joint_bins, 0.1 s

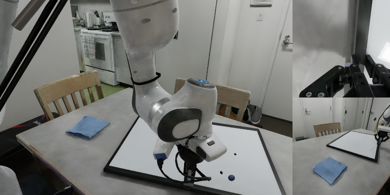R joints -30 21 6 -143 0 166 40, 433 -182 29, 3 3 -100, 92 39 4, 19. Camera -14 -364 537, 72 56 -41, 62 -79 0

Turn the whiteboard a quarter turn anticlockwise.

124 131 129 133 127 126 117 0
